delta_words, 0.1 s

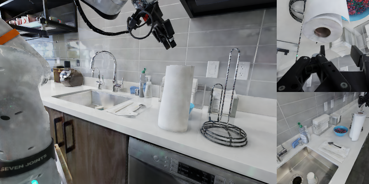R 133 -74 602, 59 80 9, -21 5 98, 51. Camera 460, 1 21 98, 100 -3 0

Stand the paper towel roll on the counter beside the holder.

R right 1 up 3 away 1 tipaway 0 close 1
